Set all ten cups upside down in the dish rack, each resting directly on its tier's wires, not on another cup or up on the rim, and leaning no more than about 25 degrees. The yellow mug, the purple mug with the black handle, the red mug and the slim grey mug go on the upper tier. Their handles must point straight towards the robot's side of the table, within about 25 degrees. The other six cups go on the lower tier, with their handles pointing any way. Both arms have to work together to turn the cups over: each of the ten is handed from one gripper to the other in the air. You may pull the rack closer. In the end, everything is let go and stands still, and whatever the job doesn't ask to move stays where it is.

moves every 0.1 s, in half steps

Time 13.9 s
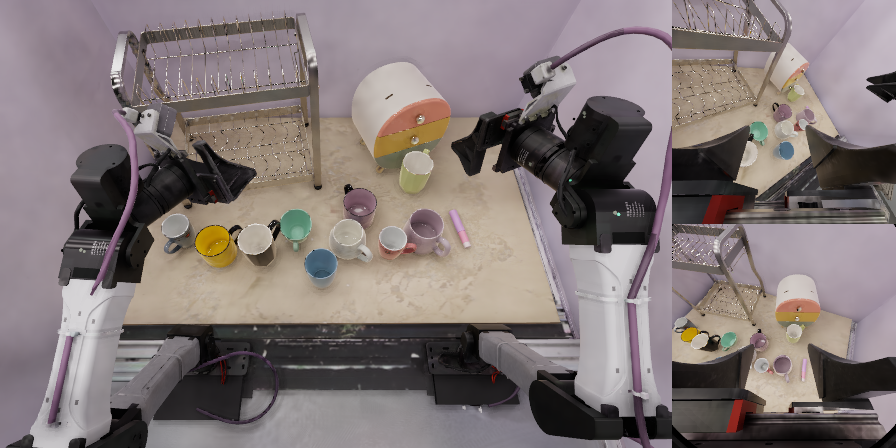C561 R563609357462527589592501539089 L456621346552521583580455460089

L495530496494506513460
L491562494489514528460
L491560494491514527460
L489572490488520533484
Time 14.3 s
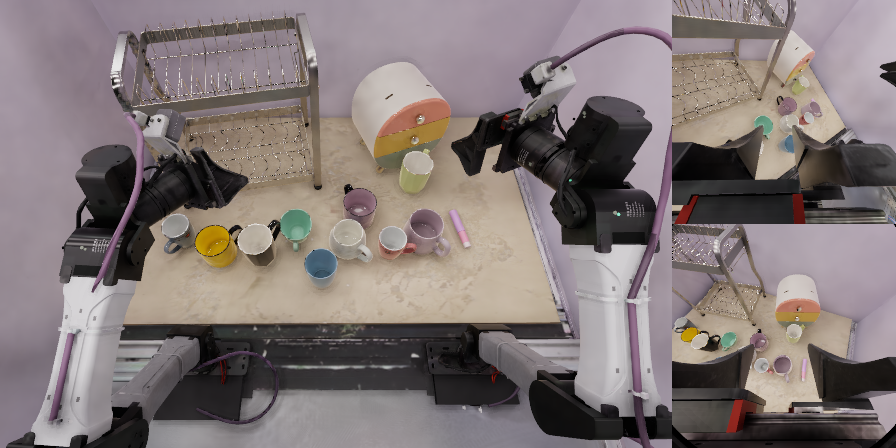C561 R563609357462527589592501539089 L455626346553528580582461459041

L486582488487522536489
L489570490488520531500
L486576485488524533500
L484578482489526535500
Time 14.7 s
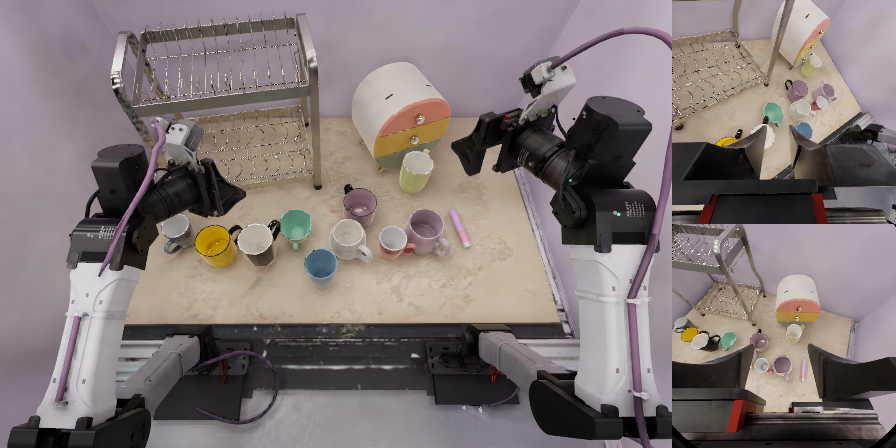C561 R563609357462527589592501539089 L452637345553542573584471455035

L486564485490522530500
L482574483488524531500
L480578482488528533500
L481564484491524527500
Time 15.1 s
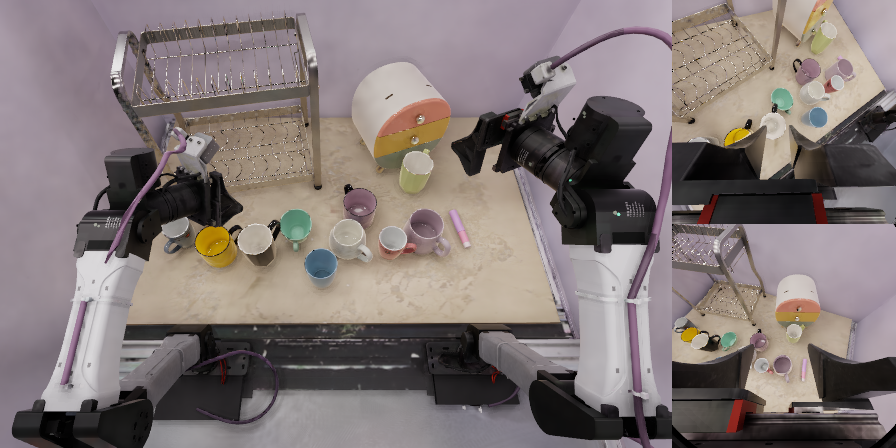C561 R563609357462527589592501539089 L450646344552553567584479450035

L480572482487526529500
L476576480487528532500
L480560482488524526500
L471570480484524528500
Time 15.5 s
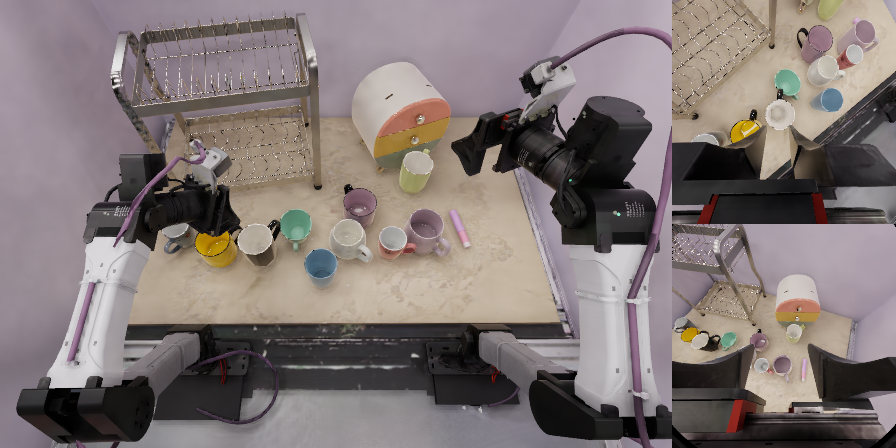C561 R563609357462527589592501539089 L446657342551566556580488441035

L464574480485526533500
L468562482488522526500
L464570480485524530500
L458572477485528533500
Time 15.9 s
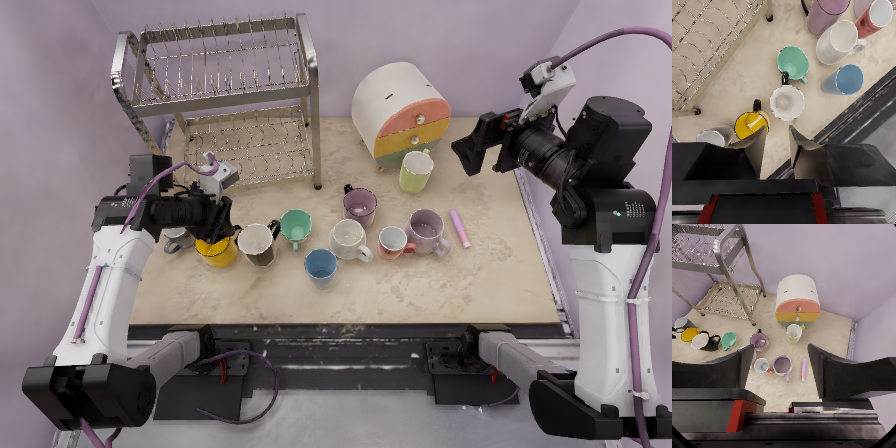C561 R563609357462527589592501539089 L442666341547575547575494434035

L466558479486524527500
L463562478484524528500
L463556478486524527500
L460558477486524527500
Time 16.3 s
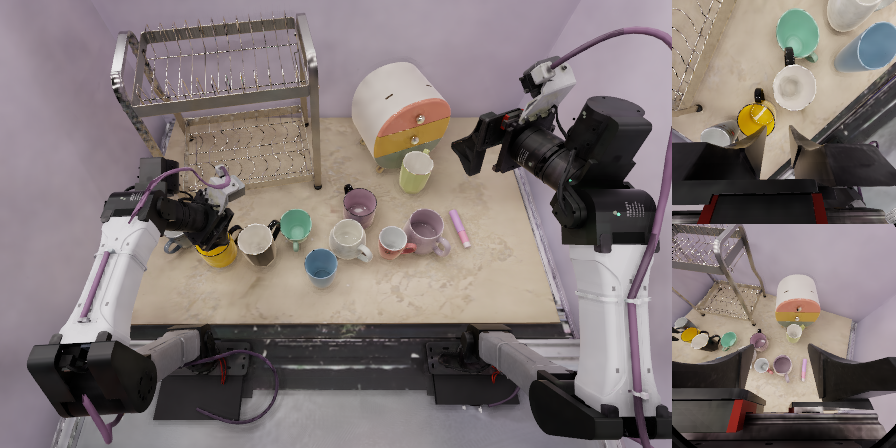C561 R563609357462527589592501539089 L437674339540584537568500427035

L470544481488518519500
L472536482489516516500
L477530481489514513500
L477530481489514513500
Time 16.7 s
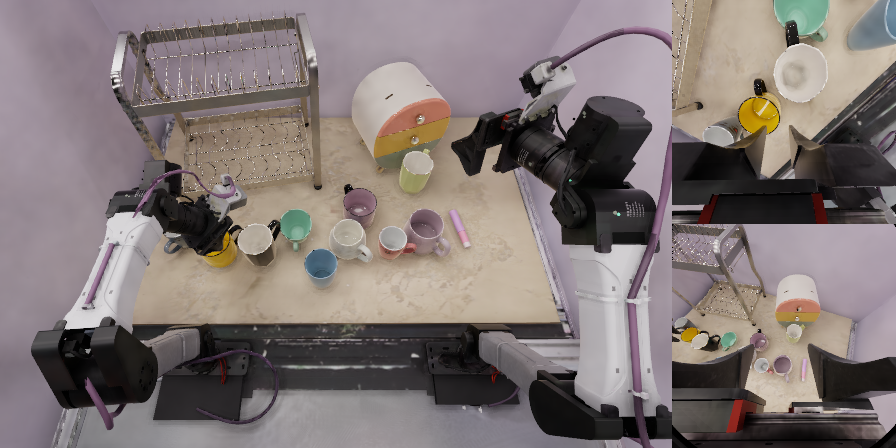C561 R563609357462527589592501539089 L433679339535588532563503422035

L480530479488512512500
L483526480487510510500
L484524482489510509500
L484524482489510509500
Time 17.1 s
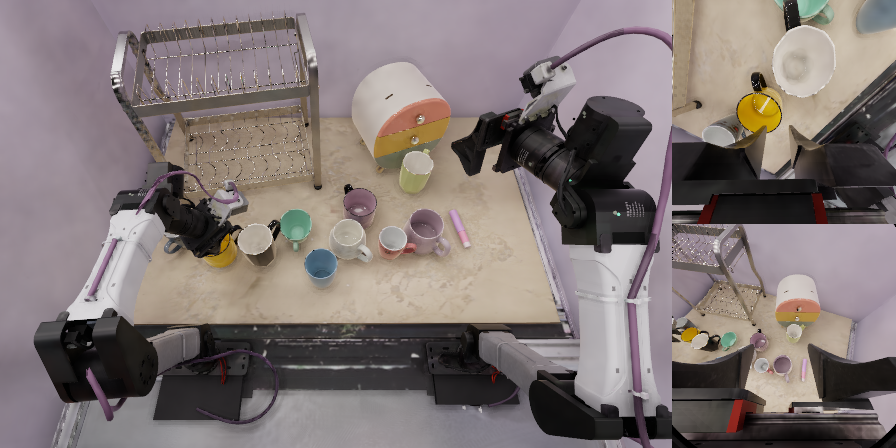C561 R563609357462527589592501539089 L431682338532591528559504419035

L486524481489508509500
L489520481490508506500
L492514484490506504500
L496510486492504502500
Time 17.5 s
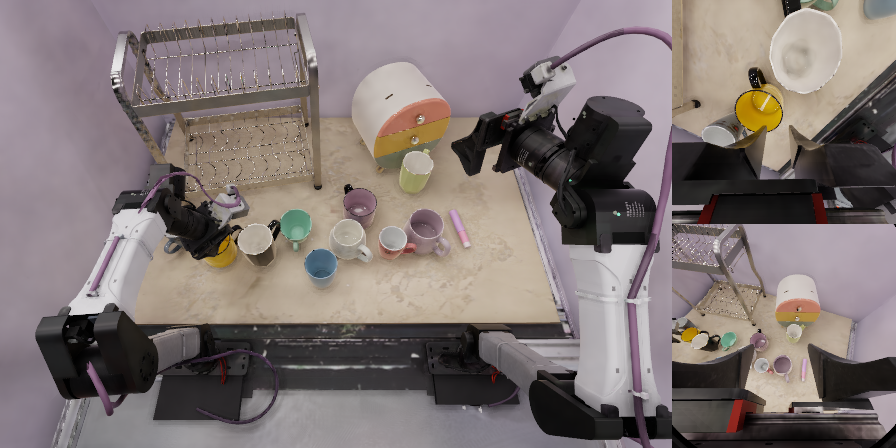C561 R563609357462527589592501539089 L430684337530592526557504418035

L498508485493502500500
L498506485493502500500
L498506485493502500500
L499506487495502499500
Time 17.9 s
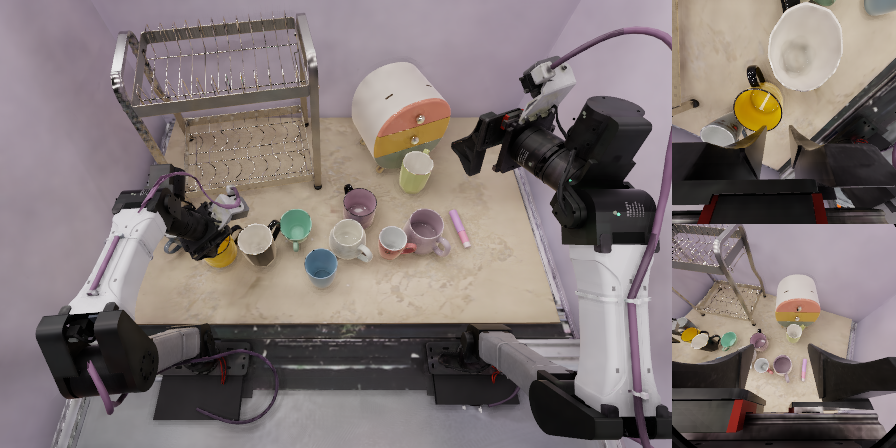C561 R563609357462527589592501539089 L429684337529592524556504417035

L501506490
L500504493
hold
hold
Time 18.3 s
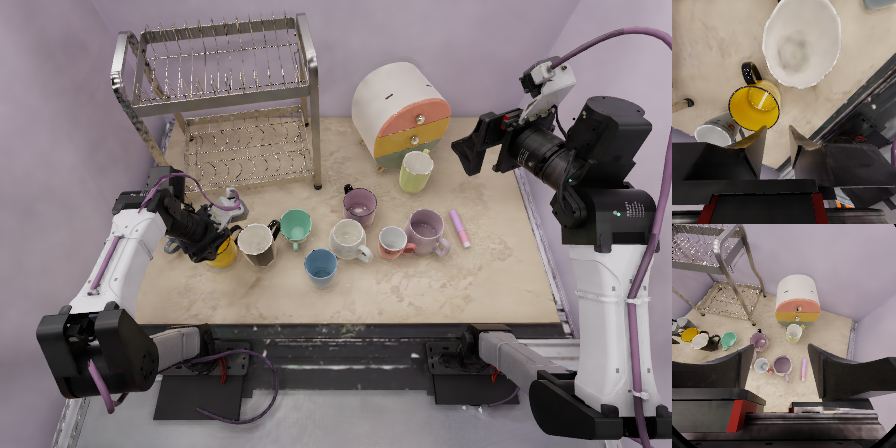C561 R563609357462527589592501539089 L429685335529593522556502417035

hold
L504498502
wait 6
L509524506500496500500
L515550509500492500500
L516568514500492500500
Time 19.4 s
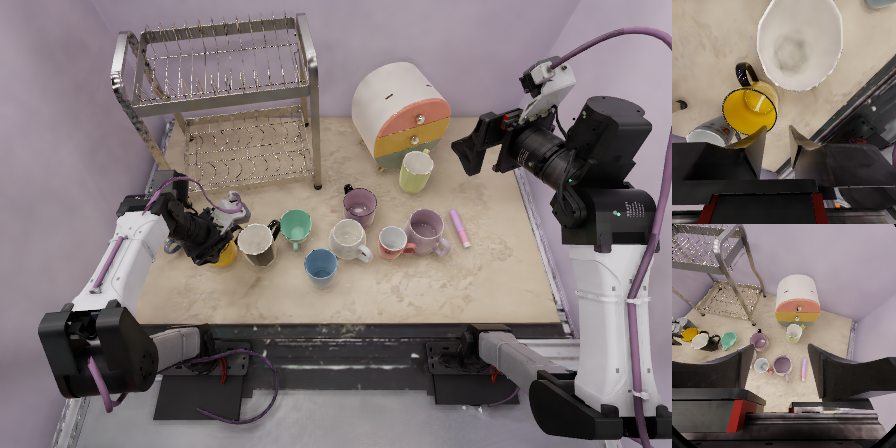C561 R563609357462527589592501539089 L430689334530593521556500417035

L513570520503492501500
L503546528508494502500
L501528528508494502500
L498510524508496502500
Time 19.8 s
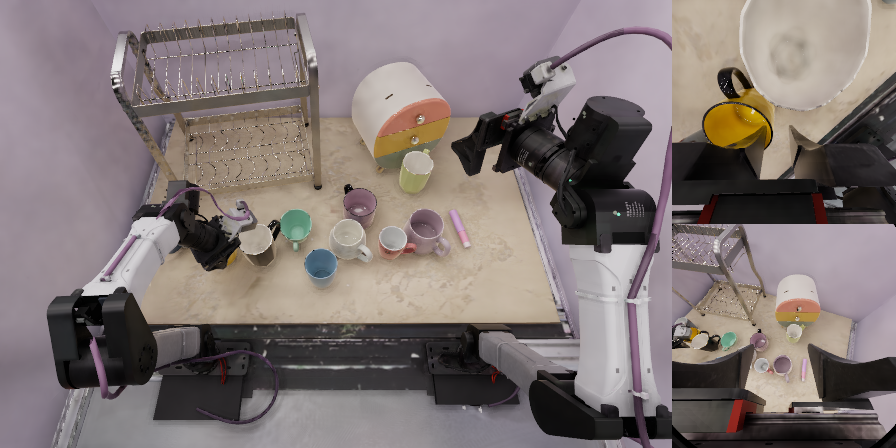C561 R563609357462527589592501539089 L432697335531593521557499418035

L498504520507496503500
L498504513504496502500
L498504508
L497504507
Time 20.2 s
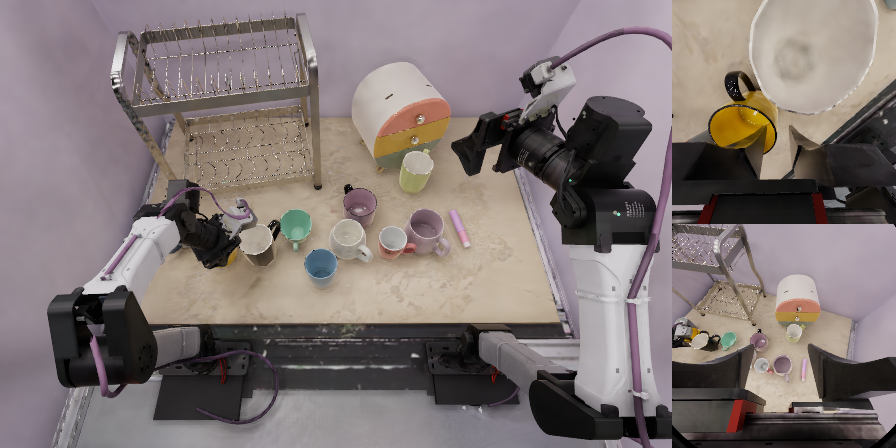C561 R563609357462527589592501539089 L432697337531592522558501418035

L497504507
L499502505502498503466
L498502504502498503465
L497500502502498503479
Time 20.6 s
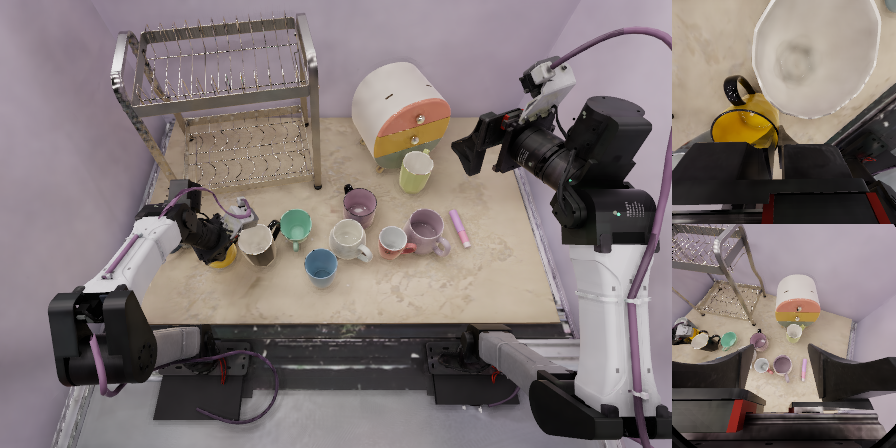C561 R563609357462527589592501539089 L432697337530592523558501419005

L494500501
L496500500
L496500500
L496484500
L496468500
L497422514506508506496
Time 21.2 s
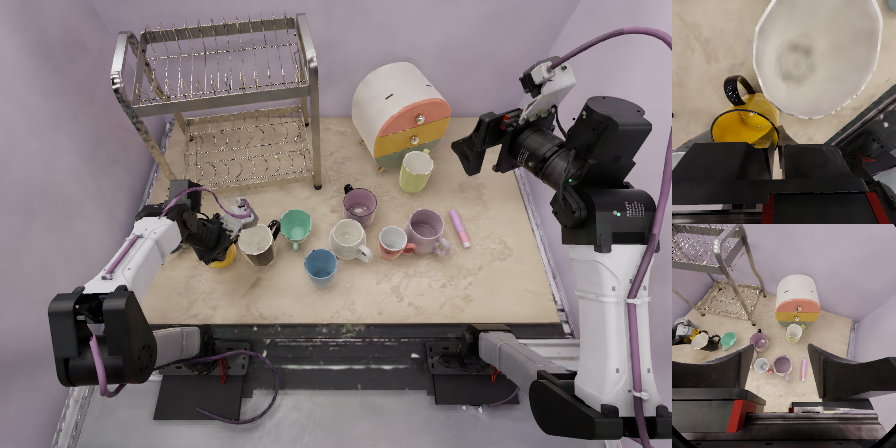C561 R563609357462527589592501539089 L432697337530593522559501419005

L498376527512514509496
L509334541523526507496
L518320545529538506496
L543332516524548502496
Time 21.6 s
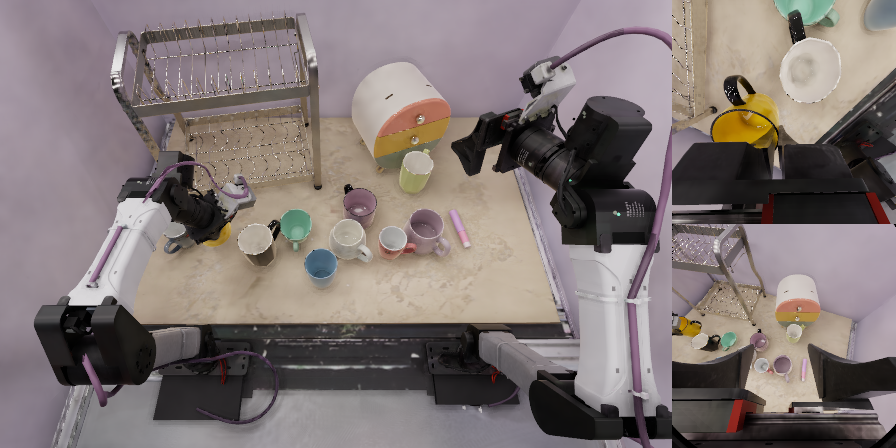C561 R563609357462527589592501539089 L433676344528591529551511415005

L565346488515556498496
L582384469507554493496
L591414461501550490496
L590438459498544489496
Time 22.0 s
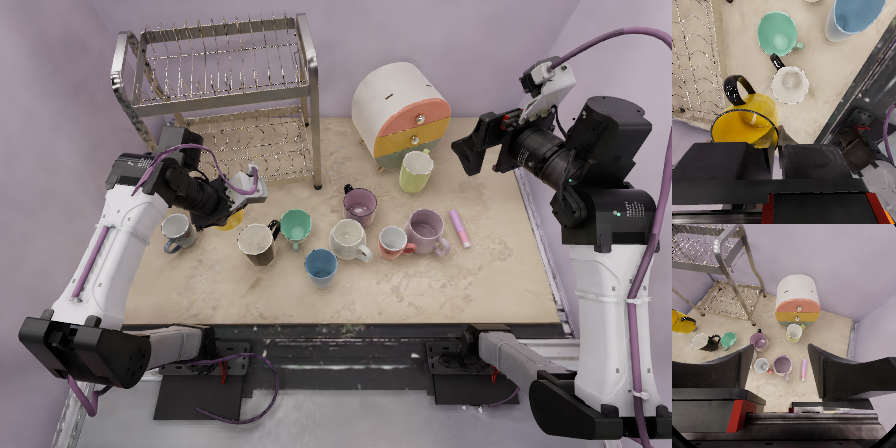C561 R563609357462527589592501539089 L444661341535590525530515406005

L570452469499534491496
L574454476503532489496
L580456477505532485496
L593456476505534485496
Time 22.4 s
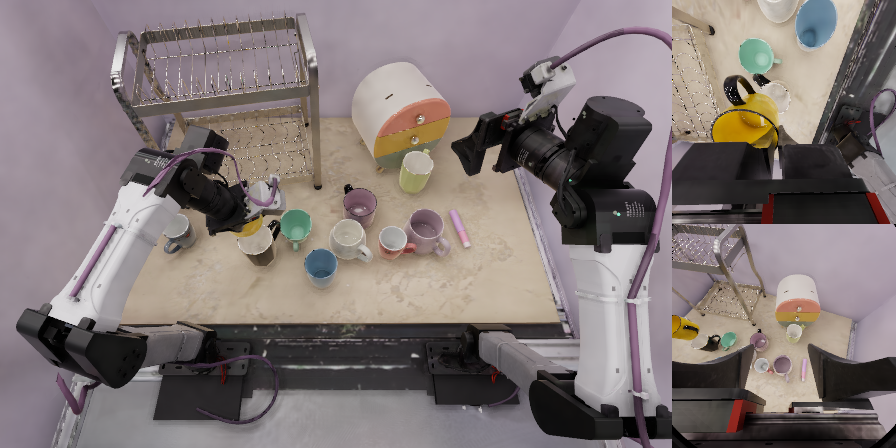C561 R563609357462527589592501539089 L454658336539591516513512402005

L580458482505528485496
L580460482504526484496
L584462479503526482496
L596462477503530482496
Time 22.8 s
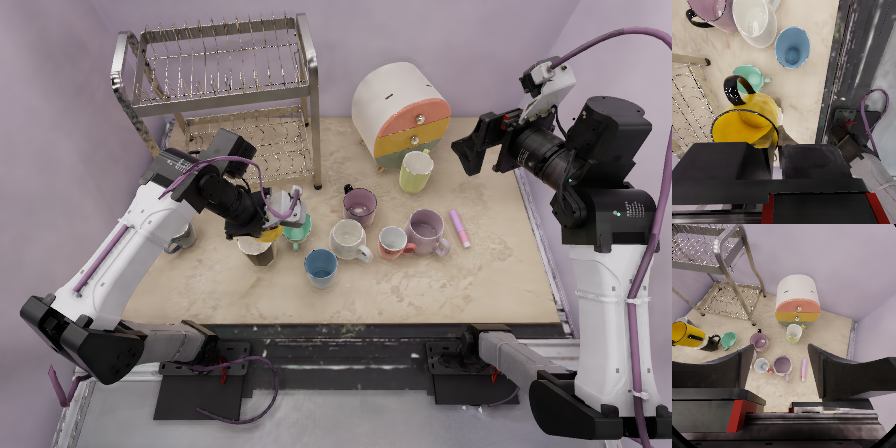C561 R563609357462527589592501539089 L465657331542590509499510401005

L585462481503526482496
L587464485503526482496
L590464487505526481496
L604466483505530481496
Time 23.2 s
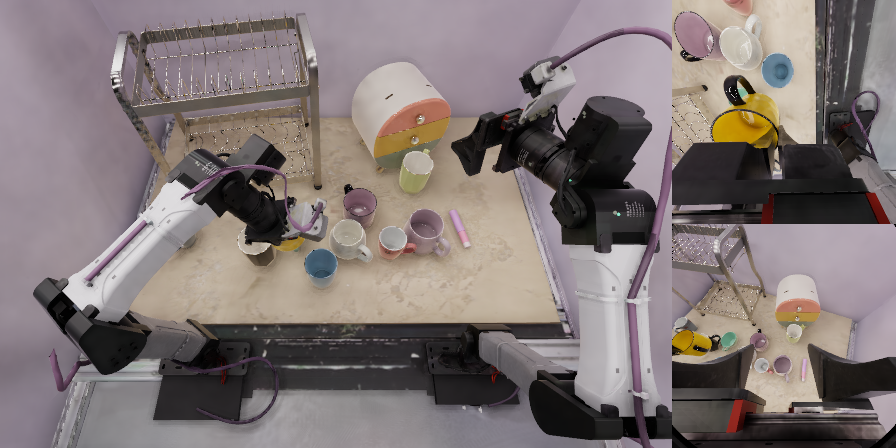C561 R563609357462527589592501539089 L476658327544590500485507401005

L593464488506526480496
L591466489505526481496
L594468489505526481496
L607470484505530481496
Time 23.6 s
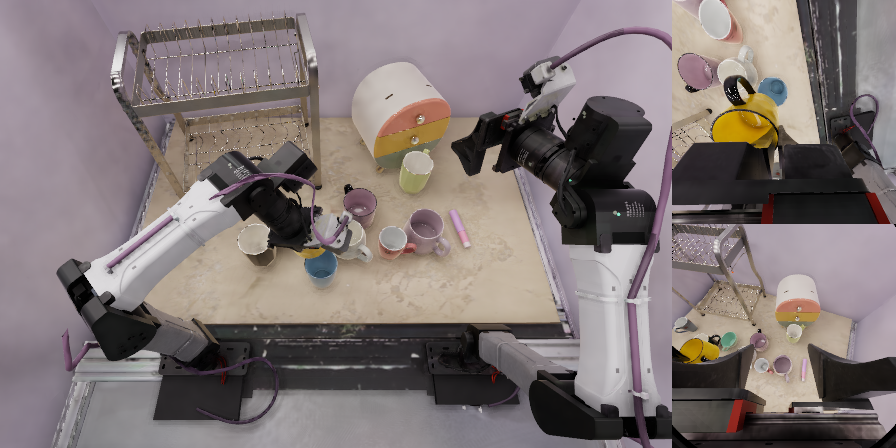C561 R563609357462527589592501539089 L486658324544590494474506404005

L594470485504528479496
L593474483503528482496
L593476483501528483496
L604480479502532485496
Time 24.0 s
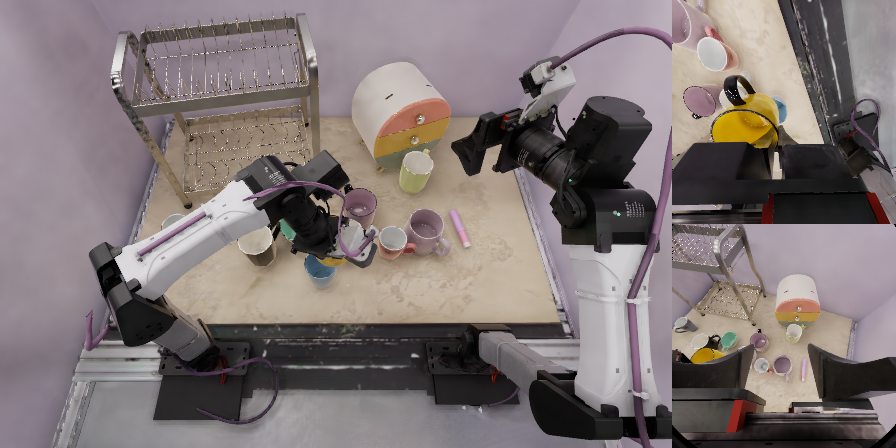C561 R563609357462527589592501539089 L499661320542590486460504409005

L591480480502530485496
L584492479502530487496
L579502480503530489496
L587512477502534492496
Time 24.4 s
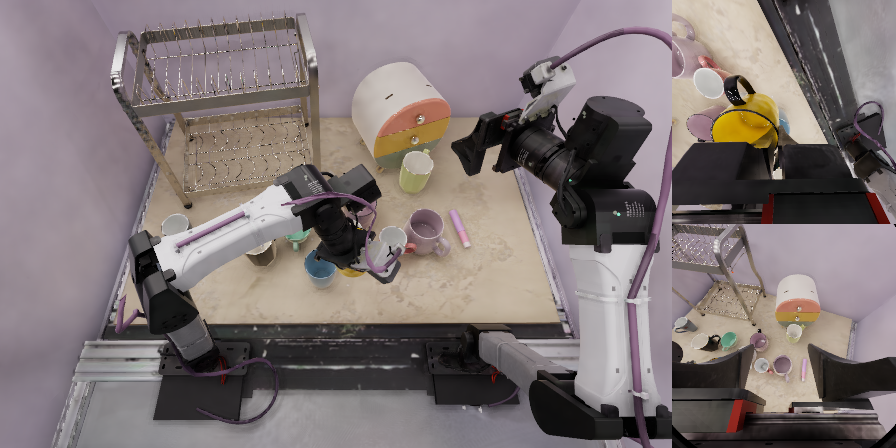C561 R563609357462527589592501539089 L509666316537591479449501414005

L576508479501530490496
L571516485504528491496
L563522492505526490496
L567532494506528491496
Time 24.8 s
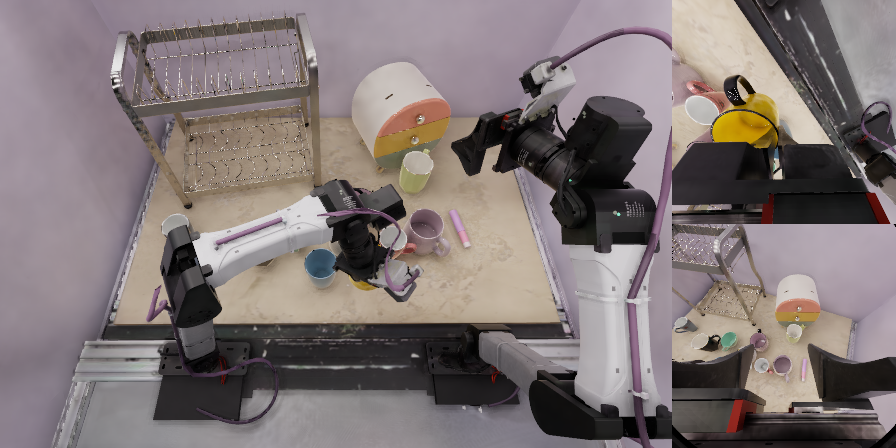C561 R563609357462527589592501539089 L516674313530592474439498420005

L559526497506524491496
L556534503509522492496
L552536513510518489496
L548540517510516489496
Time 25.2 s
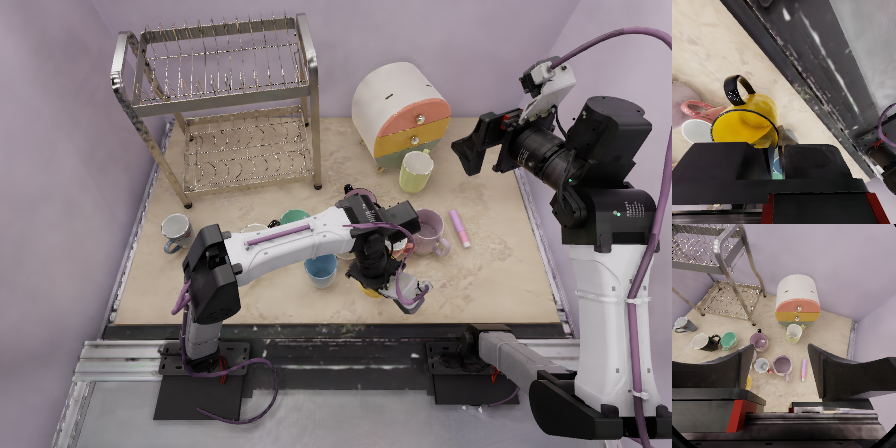C561 R563609357462527589592501539089 L521682312526593473434497425005

L543544516507516493496
L530544510506514494496
L524534504505512492496
L518522503504508491496
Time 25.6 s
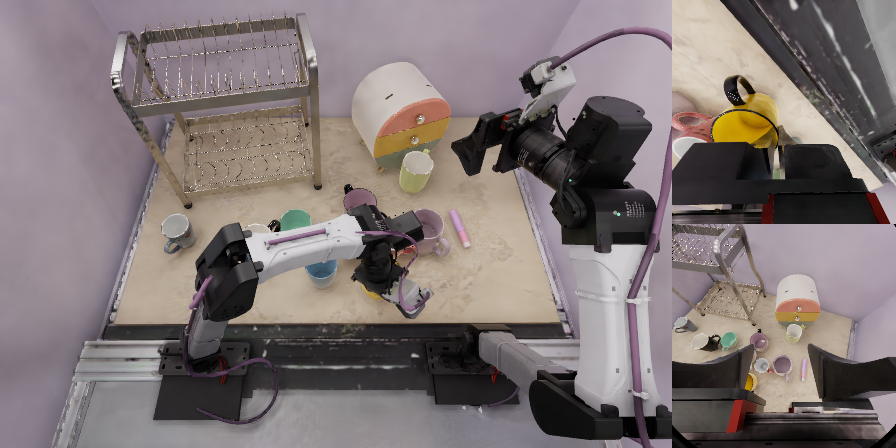C561 R563609357462527589592501539089 L524693313523594474431497428005

L520510502503508489496
L521506504503508489496
L520504502503508489496
L517506501501506490496
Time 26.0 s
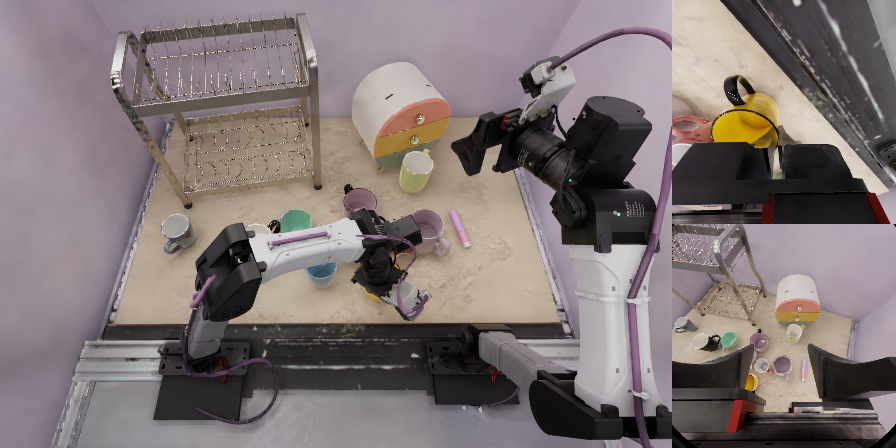C561 R563609357462527589592501539089 L525696314525594475431499428005

L515506502502506492496
L517504501502506492496
L517504501502506492496
L517502501502506492496
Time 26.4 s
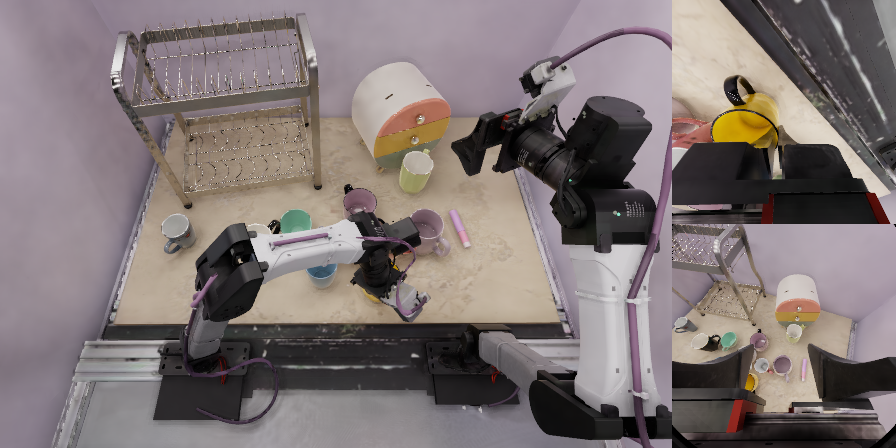C561 R563609357462527589592501539089 L525697314525594475431499428005

L517502501502506492496
L517502501502506492496
L517502501502506492496
L515502502500506493496
L514502501500506493496
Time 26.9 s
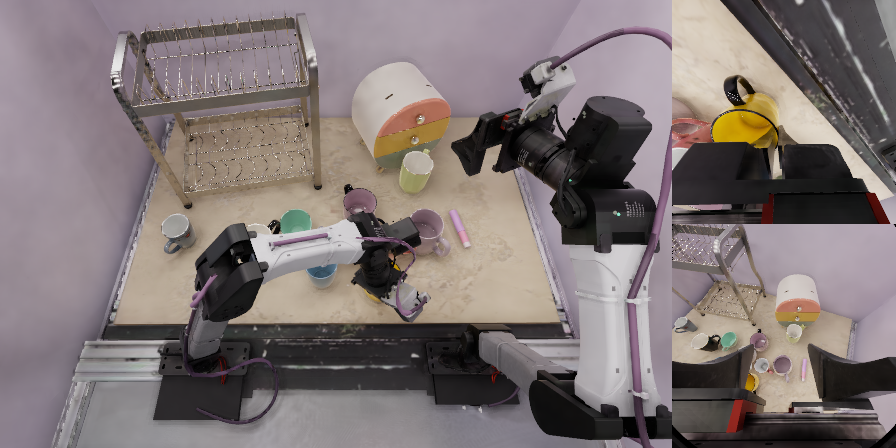C561 R563609357462527589592501539089 L525697314526593475431500428005

L512500500500506496496
L511500498500506496496
L509500499
L509500499
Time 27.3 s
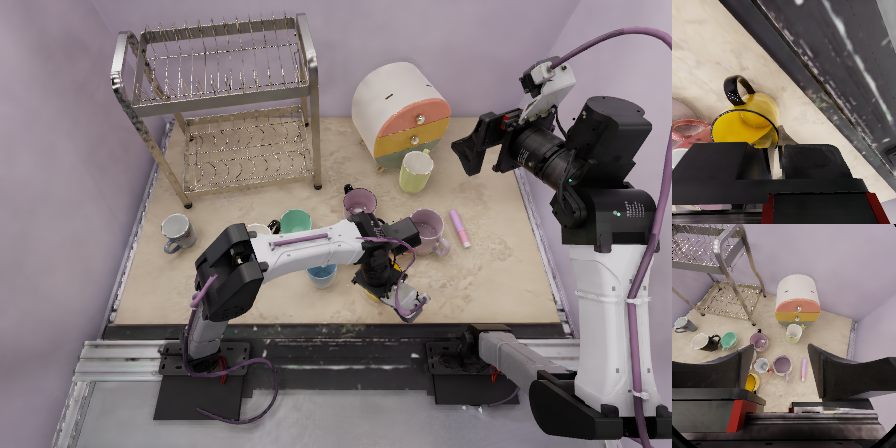C561 R563609357462527589592501539089 L526697314526593475429501429005

L509500499
L505500497
hold
hold
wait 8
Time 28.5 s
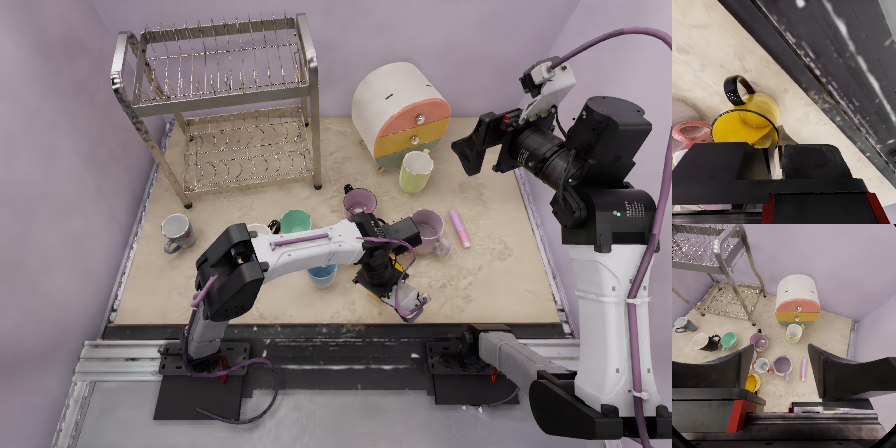C561 R563609357462527589592501539089 L527697314527593475428503430005

hold
L499500498498498501530
L499500498498498501530
L495498499499498503525
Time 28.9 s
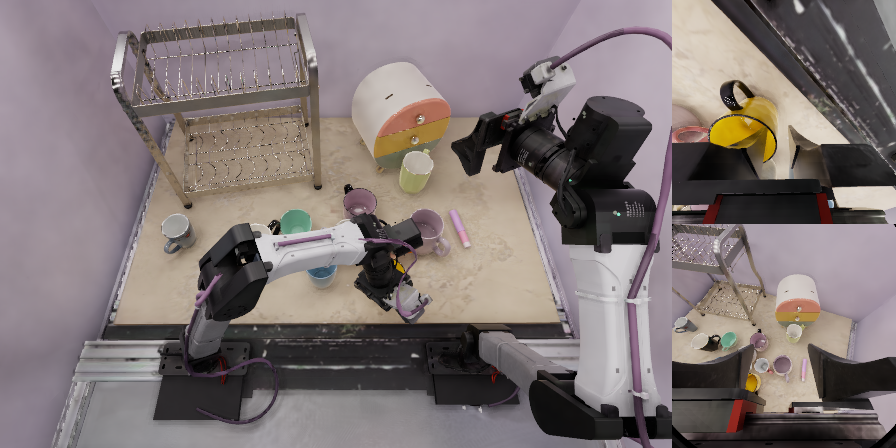C561 R563609357462527589592501539089 L528699313528592473428501431033

L490490504
L491486508
L491488508
L491488508
L489472509
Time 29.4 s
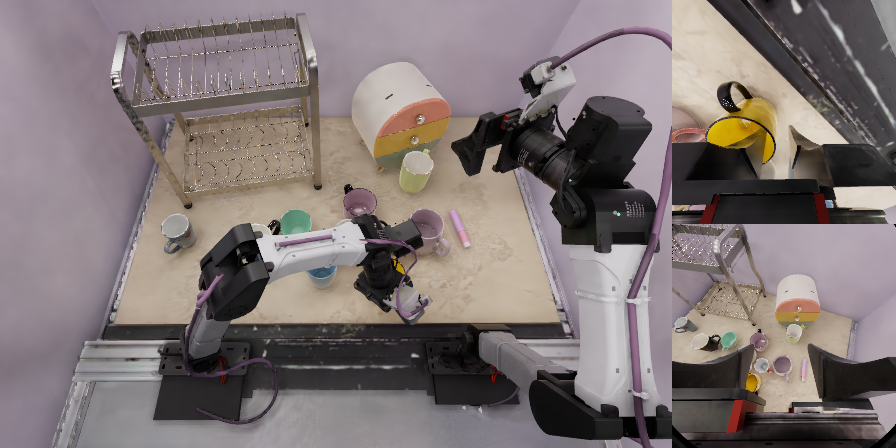C561 R563609357462527589592501539089 L527699313527592473428500431034

L488456512
L489438513
L487428513
L481420514
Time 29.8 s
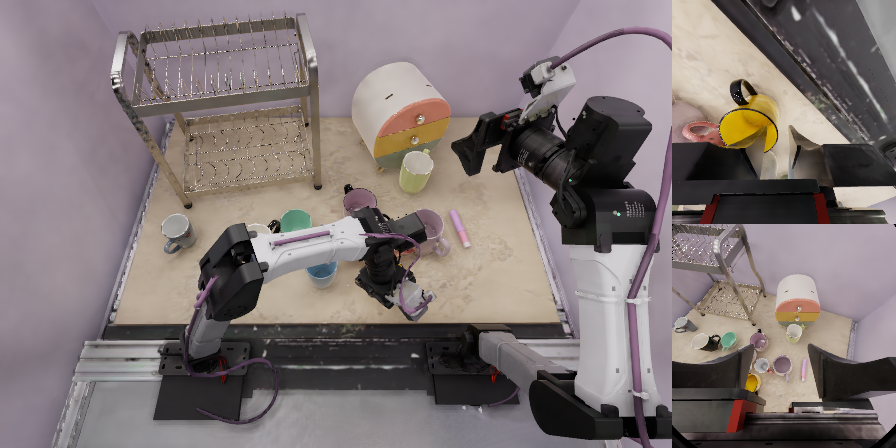C561 R563609357462527589592501539089 L528693313527592473428501431034

L476420515
L452424525502492503500
L428432532501486506500
L406444538501480509500
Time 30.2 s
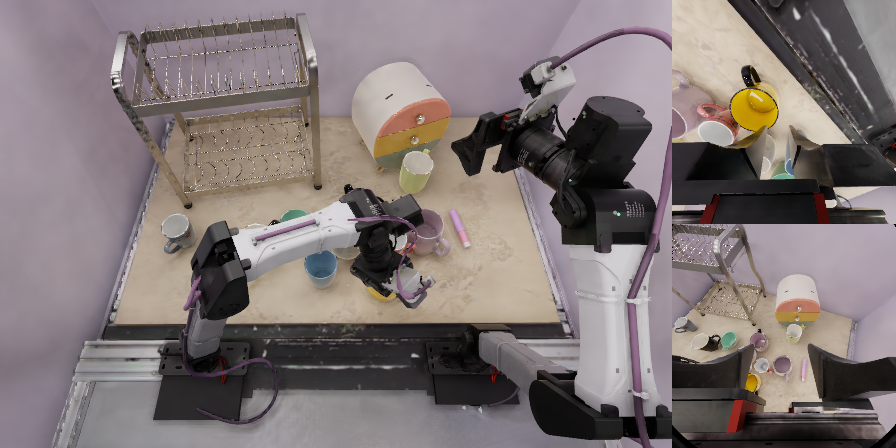C561 R563609357462527589592501539089 L523682317528592474432501427034

L401452542502476511500
L401466537500476512500
L397484530499474514500
L394496530499472517500
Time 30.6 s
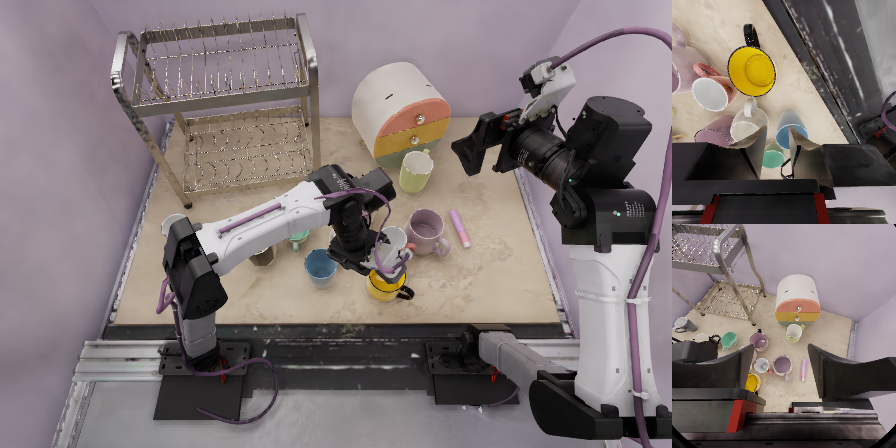C561 R563609357462527589592501539089 L511674324530593479441501419034

L394496530499470517500
L418496522498476513500
L416498521498474513500
L411502519498472513500
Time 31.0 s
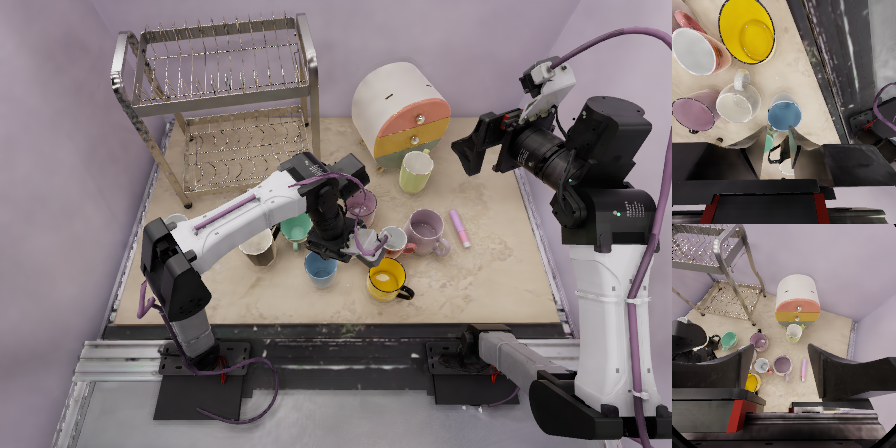C561 R563609357462527589592501539089 L500672328529594482451499413034

L397504523498468515500
L414504520498472513500
L414504517500474512500
L412510514498472513500
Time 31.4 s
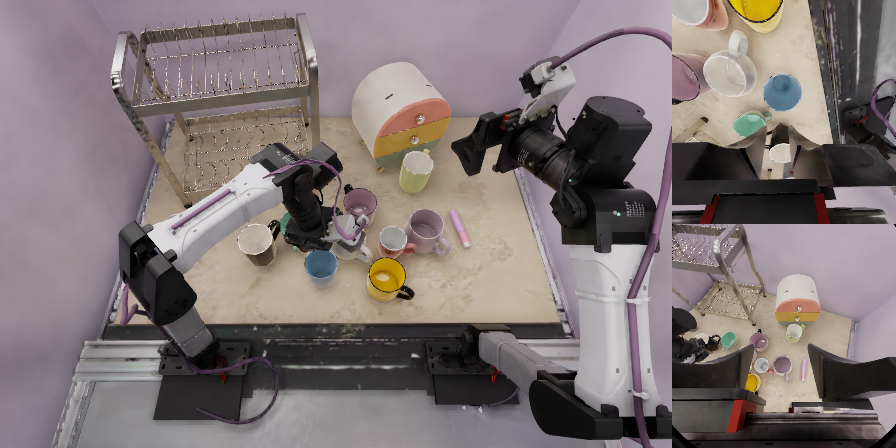C561 R563609357462527589592501539089 L487671333528595487465497406034

L400512517499468514500
L415510514500472512500
L417510513500474512500
L413514511500474512500
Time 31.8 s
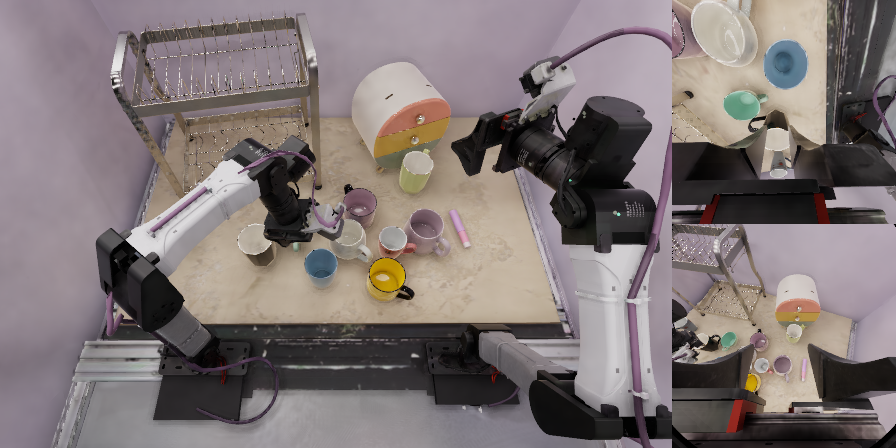C561 R563609357462527589592501539089 L475671337527596491479497402034

L399516515499468514500
L413516511498474513500
L417516511500474512500
L415518507500474512500
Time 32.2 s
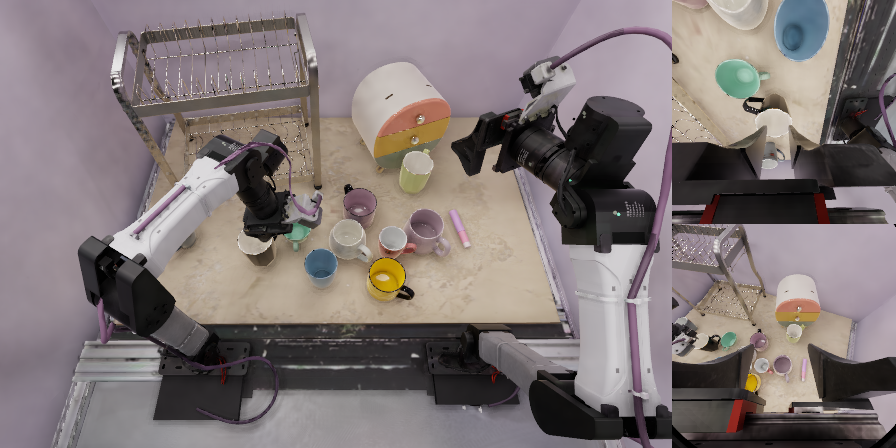C561 R563609357462527589592501539089 L463672340525597496494497400034

L400522509500470512500
L418518508502476511500
L418520508502476511500
L418522508502478511500
